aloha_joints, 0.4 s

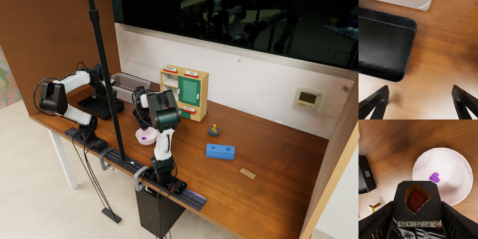R joints 57 76 47 -30 1 78, 179 26 130, 30 44 -85, -27 -81 -51, 60. L joints 16 49 42 -53 0 0, 211 305 162, 48 13 -87, 26 -97 0, 81. Camera -598 -742 901, 67 47 -57, 57 -82 -1
[0.283, 0.849, 0.725, -0.919, -0.007, -0.007, 0.88, 1.001, 1.319, 0.823, -0.525, 0.017, 1.365, 0.65]

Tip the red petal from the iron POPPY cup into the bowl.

[0.283, 0.849, 0.725, -0.919, -0.007, -0.007, 0.88, 0.855, 1.397, 0.856, -0.547, -0.239, 1.333, 0.21]
